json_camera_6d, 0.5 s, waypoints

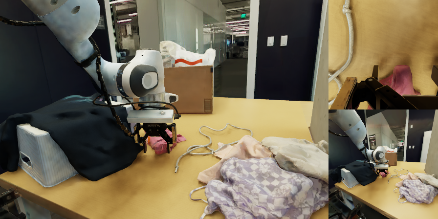R -26 148 735, 7 95 30, -99 2 16, 80. Camera 359, -6 -96 -27
{"arm": {"position": [-0.026, 0.148, 0.735], "rotation": [-0.148, 0.306, -0.940, -0.987, 0.017, 0.161], "gripper": 0.080}}

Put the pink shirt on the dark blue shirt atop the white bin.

{"arm": {"position": [-0.011, 0.150, 0.747], "rotation": [-0.129, 0.325, -0.937, -0.988, 0.037, 0.149], "gripper": 0.080}}
